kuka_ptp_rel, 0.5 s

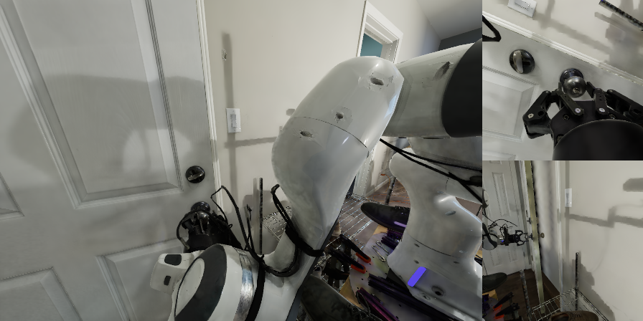R joints 69 44 2 -98 -91 89 33, 467 503 216, 94 -33 0, -12 -35 -93, 61. Camera 55 600 525, 79 -54 -27, -57 -82 -4

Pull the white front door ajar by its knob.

PTP_REL {A1 0.68, A2 0.29, A3 1.82, A4 0.31, A5 0.92, A6 -2.35, A7 -0.28}
GRIP(87.6)
